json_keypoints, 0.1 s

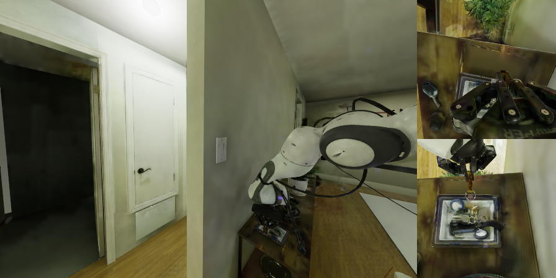R 564 -228 73, 0 0 -100, 99 15 0, 10. Camera 364 477 643, 69 -72 -6, -73 -69 1
{"arm": {"points": [563.5, -228.6, 193.4, 549.0, -230.4, 73.4, 578.3, -225.9, 73.4]}}

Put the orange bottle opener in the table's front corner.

{"arm": {"points": [562.1, -228.9, 191.2, 552.2, -230.1, 71.2, 571.9, -227.1, 71.2]}}
